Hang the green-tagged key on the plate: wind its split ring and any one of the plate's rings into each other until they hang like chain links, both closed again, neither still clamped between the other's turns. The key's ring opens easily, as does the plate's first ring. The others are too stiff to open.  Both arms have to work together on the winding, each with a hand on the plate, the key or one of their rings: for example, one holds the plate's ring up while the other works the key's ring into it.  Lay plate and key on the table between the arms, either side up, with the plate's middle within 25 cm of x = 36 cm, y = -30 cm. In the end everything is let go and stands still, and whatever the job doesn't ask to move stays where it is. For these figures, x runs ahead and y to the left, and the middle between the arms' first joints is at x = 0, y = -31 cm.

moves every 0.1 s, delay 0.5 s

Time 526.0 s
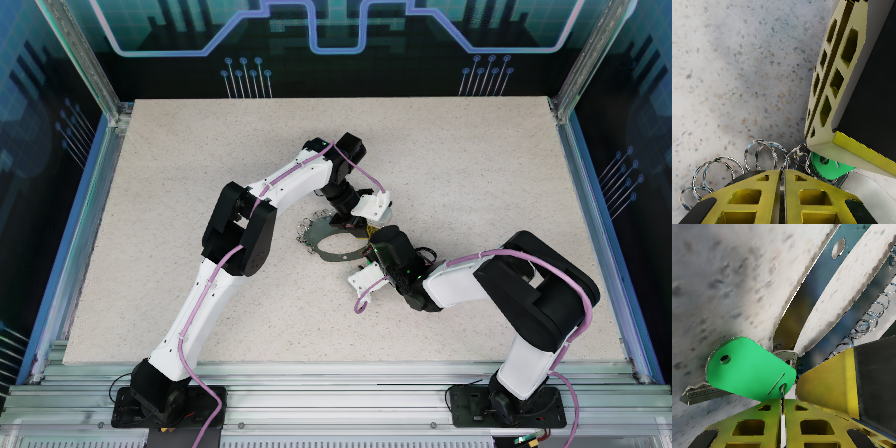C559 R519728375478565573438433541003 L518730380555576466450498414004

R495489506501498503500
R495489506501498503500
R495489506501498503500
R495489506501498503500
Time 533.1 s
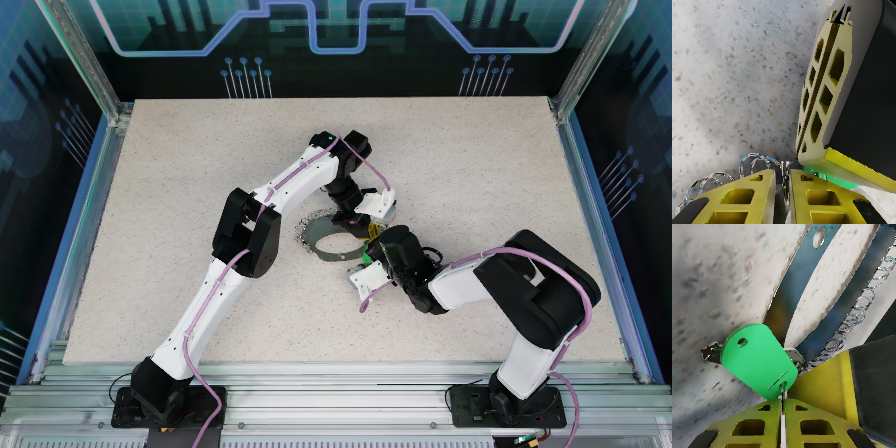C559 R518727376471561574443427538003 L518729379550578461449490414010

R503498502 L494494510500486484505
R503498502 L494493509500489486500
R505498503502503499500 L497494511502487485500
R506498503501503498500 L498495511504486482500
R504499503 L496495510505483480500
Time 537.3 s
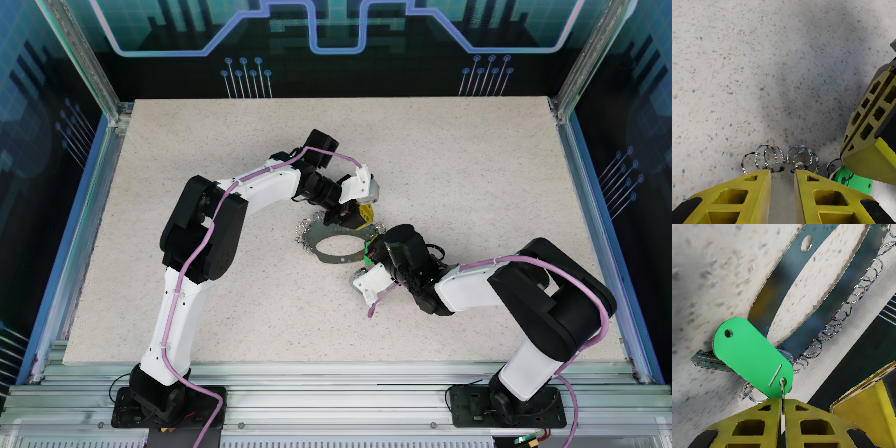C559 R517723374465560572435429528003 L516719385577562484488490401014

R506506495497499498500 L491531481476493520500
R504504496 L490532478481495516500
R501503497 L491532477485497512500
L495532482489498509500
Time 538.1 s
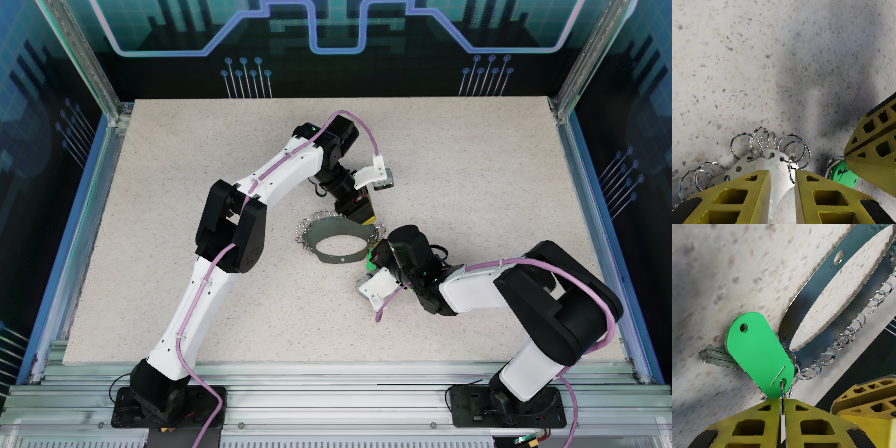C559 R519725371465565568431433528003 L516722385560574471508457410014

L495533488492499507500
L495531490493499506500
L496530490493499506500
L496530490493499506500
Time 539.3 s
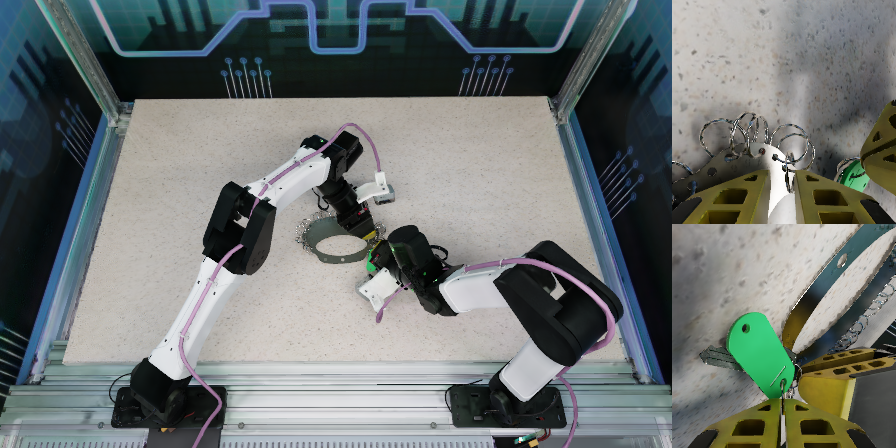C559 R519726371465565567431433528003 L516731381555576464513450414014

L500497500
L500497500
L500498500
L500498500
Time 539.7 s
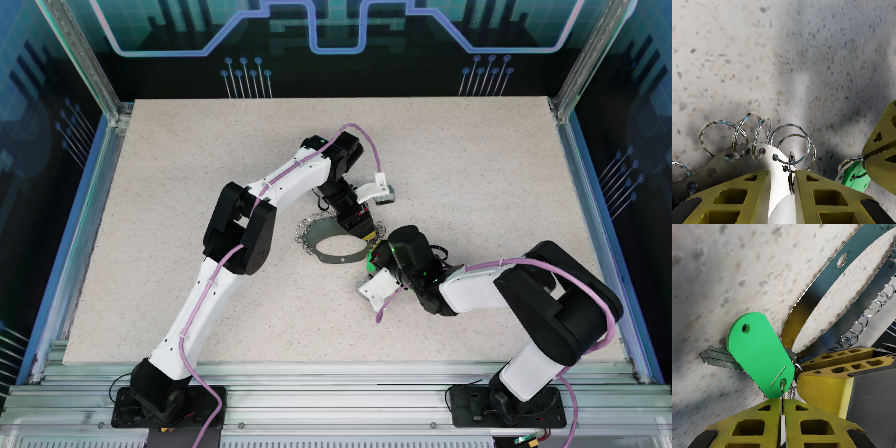C559 R519726371465565567431433528003 L516731380555576464513450414014

L500498500
L500498500
L500498501
L500498501
L500498501
L500498501
L501498501
R500499501500500500490 L500498500
L499498499
L498498499
L497499498
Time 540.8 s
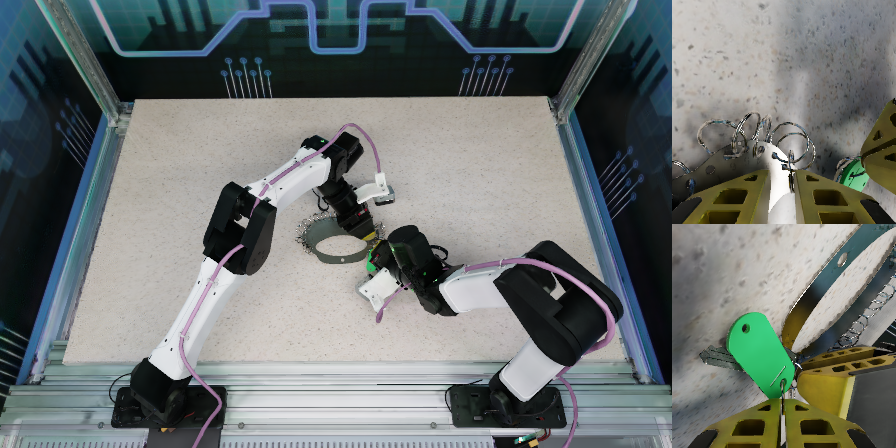C559 R519726371465565567431433528003 L516731380554576464513450415014

L497499497
L496499496
L497499497501500499485
L498499499502500499485
L500497502503500498500
L500497503503500498500
L500497503503500498500
L500497503503500498498
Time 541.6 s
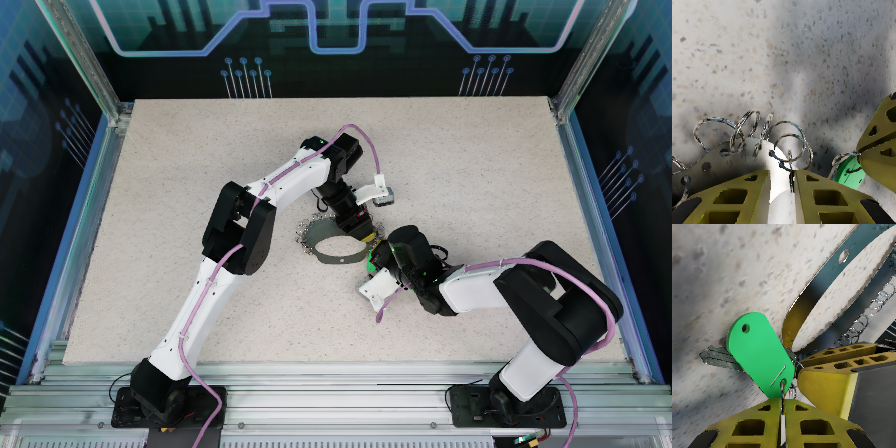C559 R519726371465565567431433528003 L515731379554576463514449415009

L500497503503500498498
L500497503
L500497503
L500497503
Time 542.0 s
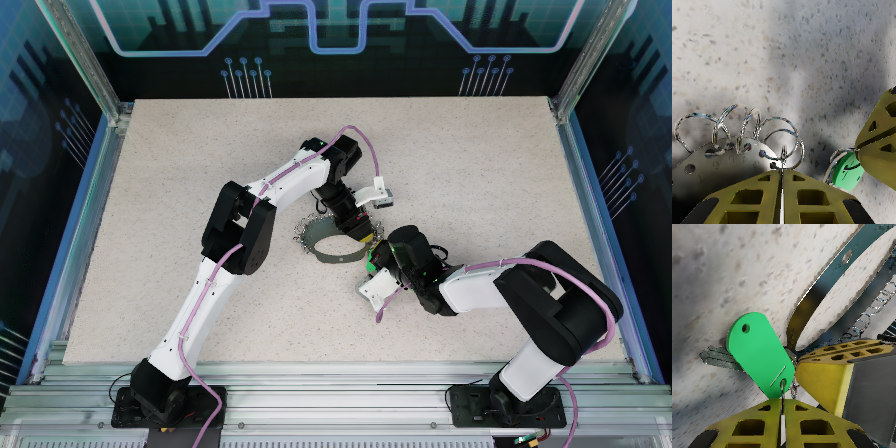C559 R519726371465565567431433528003 L515731378554575462514448416003

L501497503
L501497502
L501497502
L501497502
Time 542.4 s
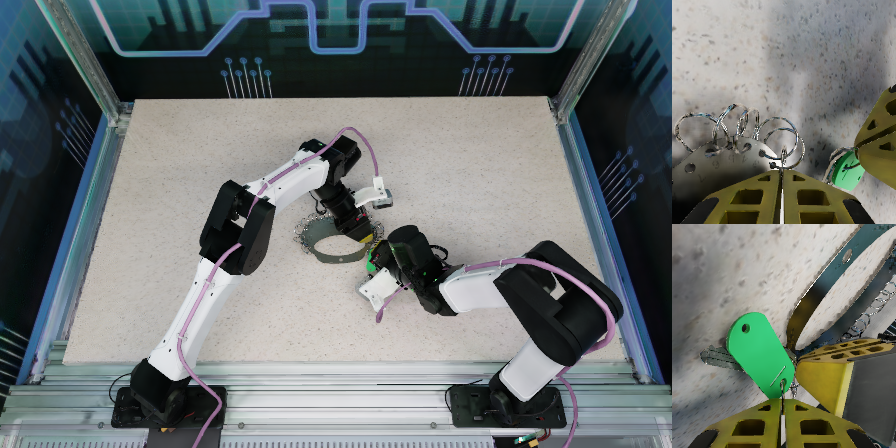C559 R519726371465565567431433528003 L515731378554575463513449415003

L501497501
L501497501
L501497501
L501497501
L501497501
L501497501
L501497501
L501497501
L501497501
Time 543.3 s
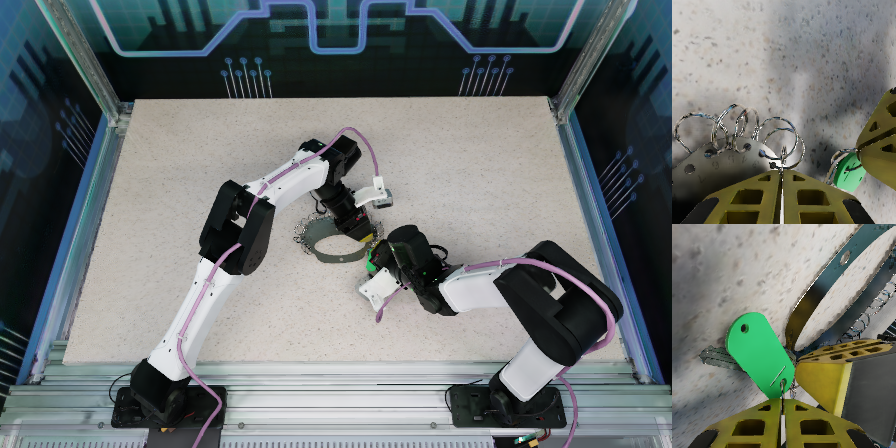C559 R519726371465565567431433528003 L515731379555576464513450415003

L501496500503504494498
L501495500506509489498
L501495498507513484498
L501496496507514481498
L500498495505515479498
L500497496505515477498
L501497497506516476498
L500500495505516477498
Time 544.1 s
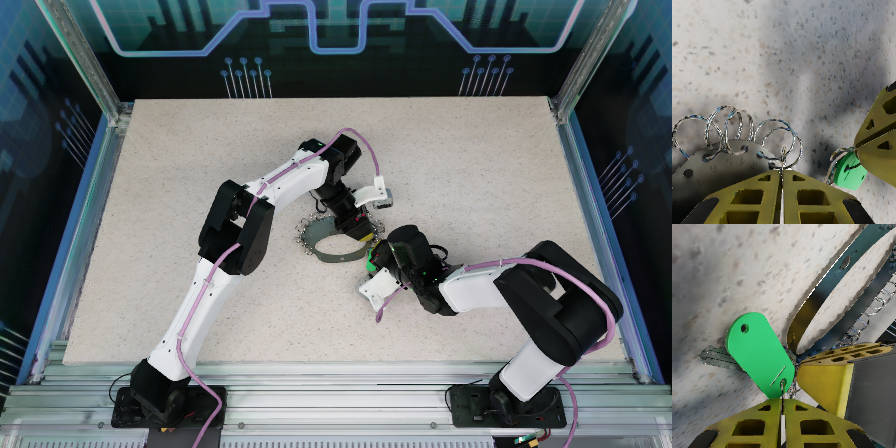C559 R519726371465565567431433528003 L515731379556575465507454411003

L500504492504516477498
L500508491503516478498
L500512490502517478498
L499517490500517479498
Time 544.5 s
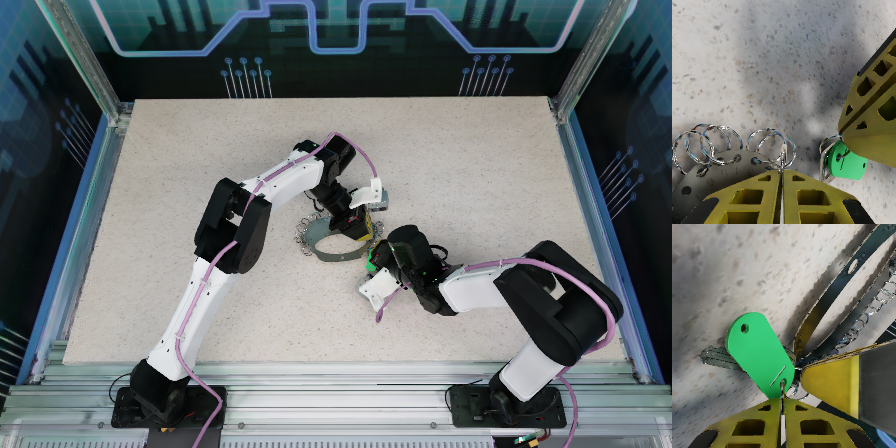C559 R519726371465565567431433528003 L515729379562569463486463408003

L497520489495512486498
L494522486490506492498
L493519485488502497498
L494518487487500499498
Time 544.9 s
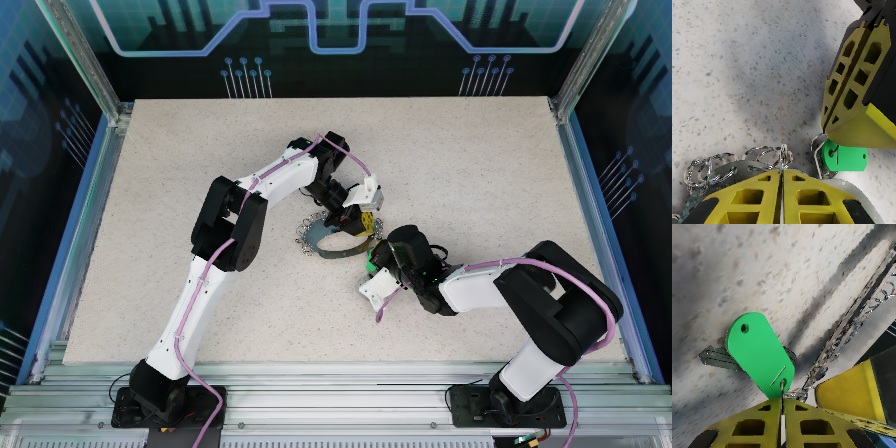C559 R519726371465565567431433528003 L516725380569561461464482409003

L493519488486499500498
L493519488486499501498
L493519489487499501498
L494517491490499502498
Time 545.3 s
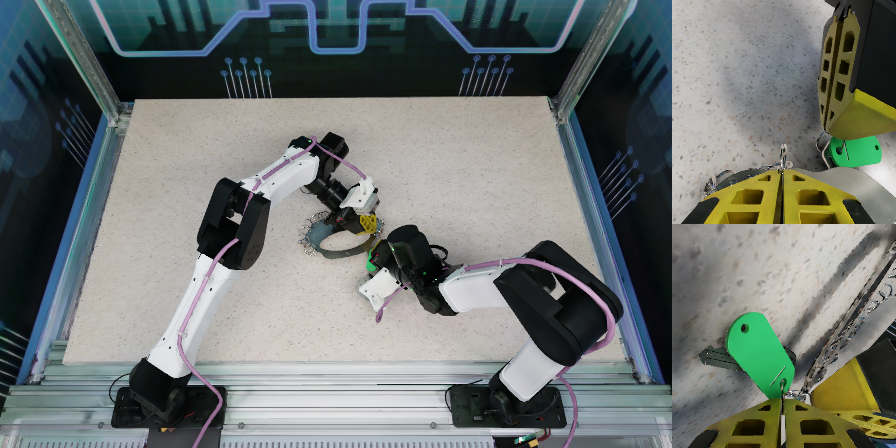C559 R519726371465565567431433528003 L517726380572555456450496413003

L497509494494499502498
L498505496497500502498
L499504497
L499503498
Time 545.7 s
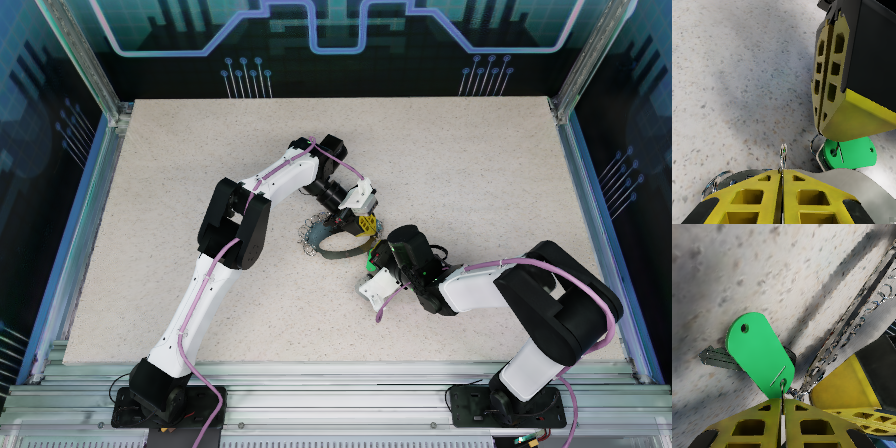C559 R519726371465565567431433528003 L517727379572551454450494414003

L500503499
L500503499
L500503499
L500503499
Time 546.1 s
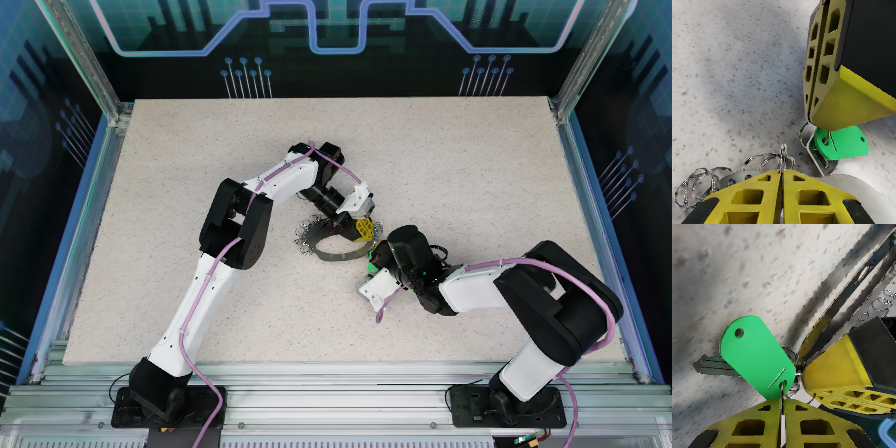C559 R519726371465566567431434529003 L516729378573548451450488414003

L500503500
L500503500
L500503500
L500502499
L500503500
L500503500
L499502500
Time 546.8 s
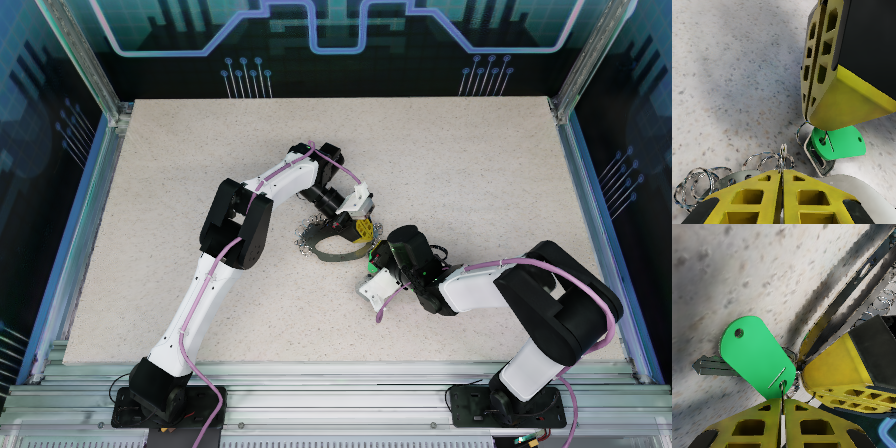C559 R519726371465566567431434529003 L516729377573548451450487414003

L499502500
L499502500
L499502500
L499502500
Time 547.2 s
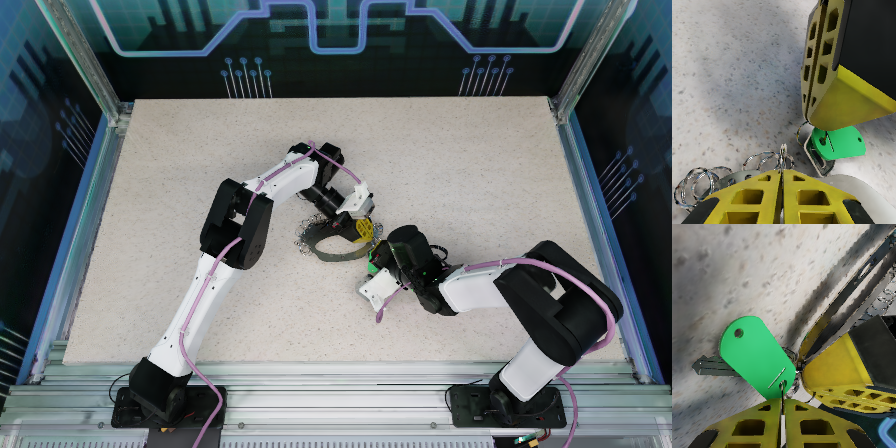C559 R519726371465566567431434529003 L516729377572548451450487414003

L500502500
L500502500
L499502500
L499502501
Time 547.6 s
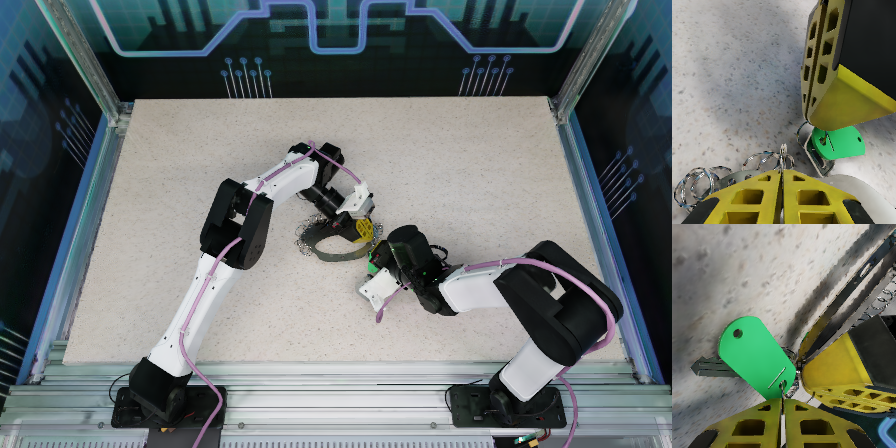C559 R519726371465565567431434529003 L516729377572548451450487414003

L499502500
hold
hold
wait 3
R501503498
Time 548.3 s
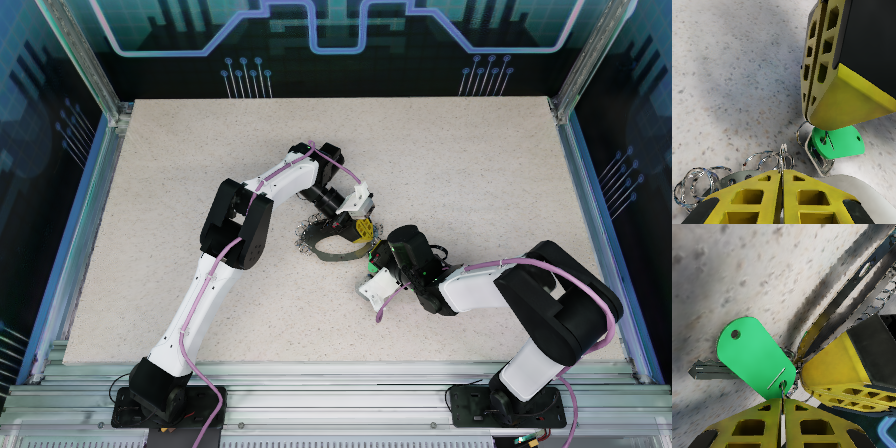C559 R519726371465565567431434528003 L516729377572548451450487414003

R501503498
R501503498
R501503498
R501503498
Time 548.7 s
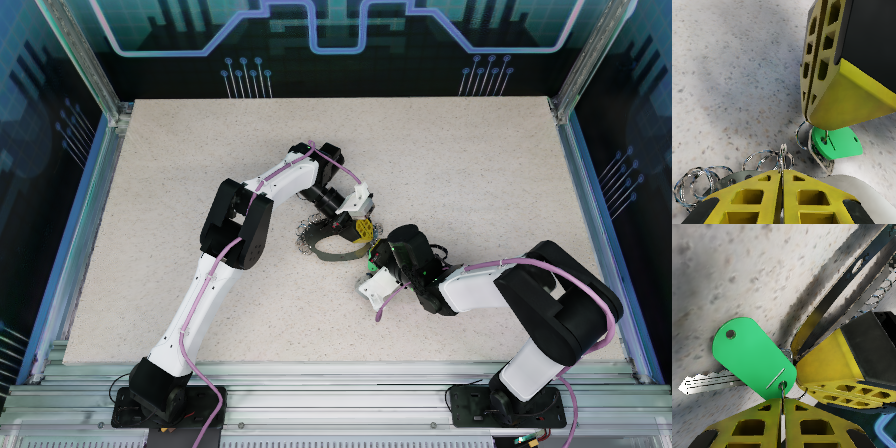C559 R518725372464564568431433528003 L516730377572548451450487414003

R501503498
R501503498
R501503498
R501503498
R501503498
R501503498
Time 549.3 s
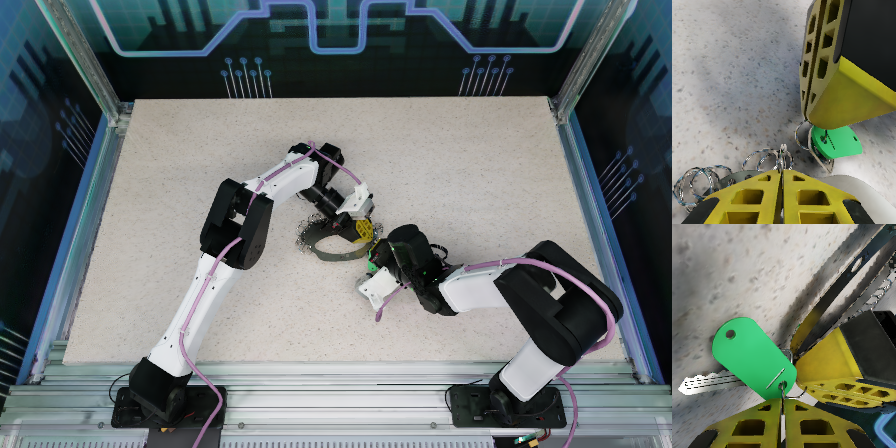C559 R518725372464564568431433528003 L516730377572549451450487414003

R501502498
R501502498
R501502498
R501502499
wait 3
L500501500
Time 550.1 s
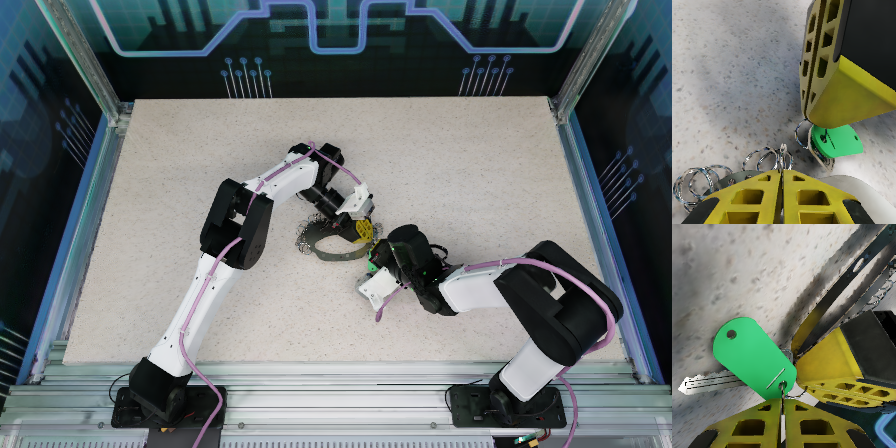C559 R519725372464564568431433528003 L515730377572549451450487414003

L500503500
L500504500
L500505500
L500505500500500500514
L500505500500500500506
L501503501
L502501503
L502501503
L502501503
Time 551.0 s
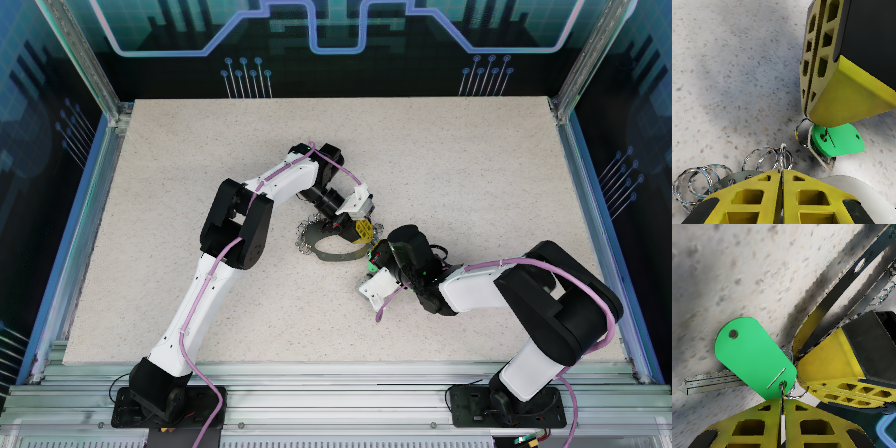C559 R519725372465565567431433528003 L515730377572549451450487414004

L502501503
L502501503
L502500503
L501500503
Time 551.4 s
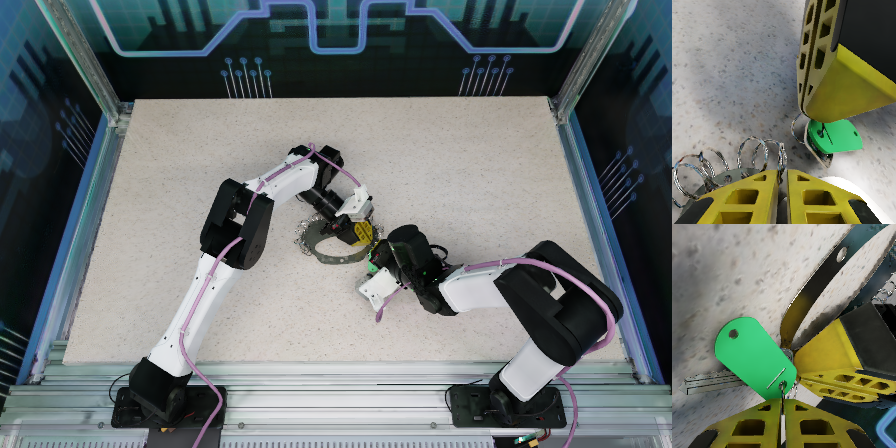C559 R519725372465565567431433528003 L515731377572549450450486414006

L499499503
L498499503
L497498503
L497498503
L497498502
L496498501
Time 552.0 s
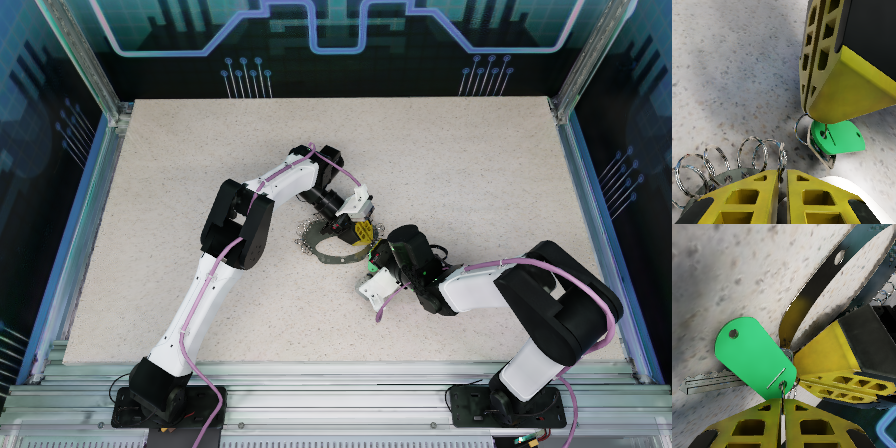C559 R519725372465565567431433528003 L515731377572548450450486414006

L496498501
L496498501
L496498501
L496498500
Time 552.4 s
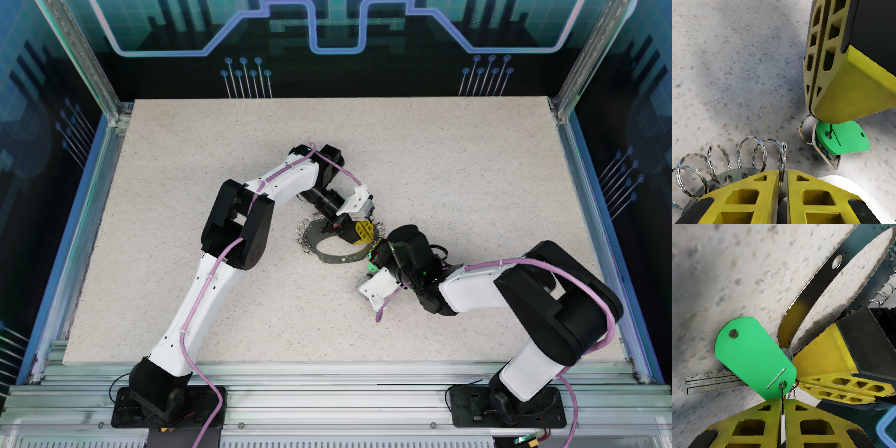C559 R519725372465565567431433528003 L516731378572548451450487414006

L496498500
L496498500
L497498500
L497498500
L498498500
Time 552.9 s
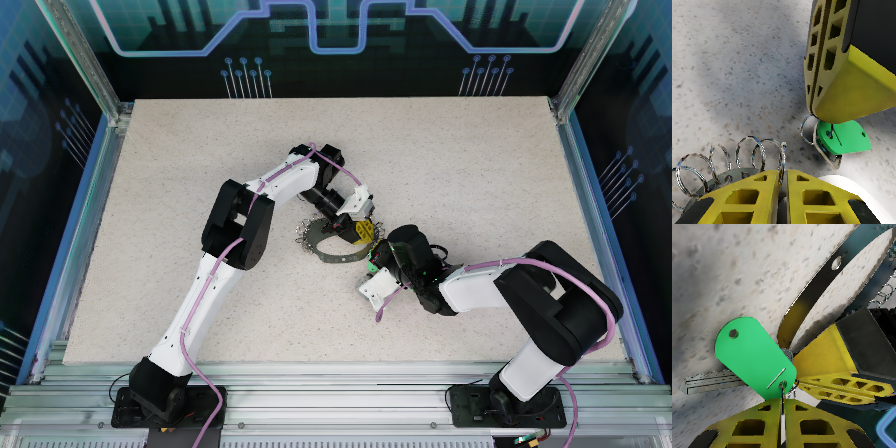C559 R519725372465565567431433528003 L516731378572548450450487414006

L498498500
L499498500
hold
hold
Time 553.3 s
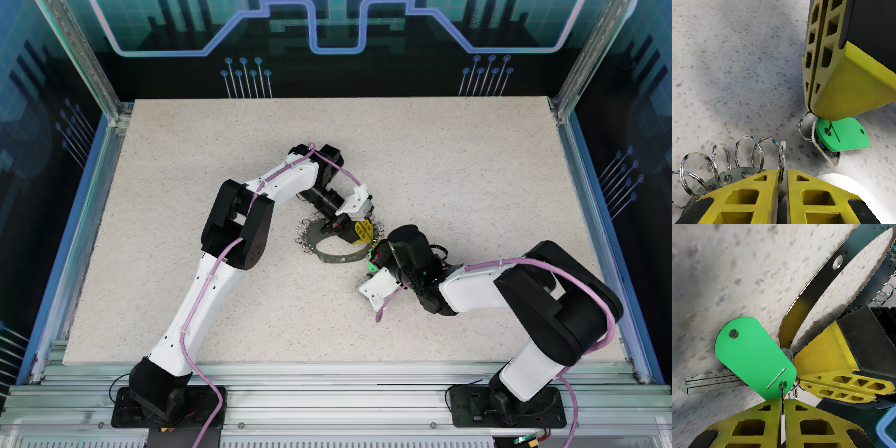C559 R519725372465565567431433528003 L515731378572548450450488415006

hold
hold
hold
hold
